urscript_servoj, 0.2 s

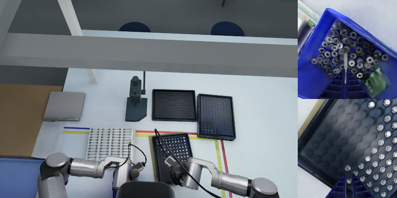R joints -48 -67 71 -126 -50 64 -62, 269 -184 51, 16 18 -97, 74 -67 0, 12. L joints -59 41 -76 -120 55 88 46, 215 86 52, 0 0 -100, -77 -64 0, 5. Camera 80 -24 1280, 46 0 -89, 4 -100 2
servoj([-0.8355, -1.1723, 1.2306, -2.2000, -0.8813, 1.1155, -1.0791]) # right
rq_move(227) # right
servoj([-1.0265, 0.7120, -1.3350, -2.1024, 0.9602, 1.5317, 0.8088]) # left
rq_move(242) # left

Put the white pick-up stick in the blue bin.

servoj([-0.8351, -1.1699, 1.2319, -2.1963, -0.8806, 1.1136, -1.0825]) # right
rq_move(229) # right
servoj([-1.0155, 0.7019, -1.3487, -2.0835, 0.9433, 1.5178, 0.8147]) # left
rq_move(255) # left
